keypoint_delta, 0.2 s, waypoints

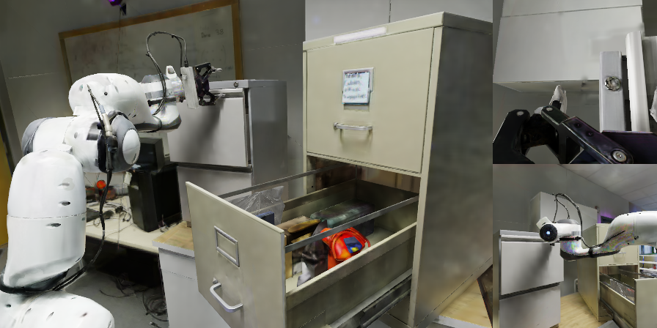R -86 -36 1175, 86 -12 49, 5 99 14, 80. Camera 642, -1 24 97, 100 5 0

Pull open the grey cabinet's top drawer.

R478473455495489494502487503
